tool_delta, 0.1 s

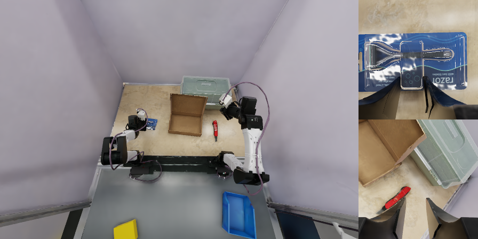R 290 668 426, -40 58 71, 63 -38 67, 36. L -281 954 452, 12 69 71, 99 0 -16, 39. Camera 978, 1 88 47, 100 -2 0

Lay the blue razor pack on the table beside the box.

R500500500500500500501 L502501500499501500461
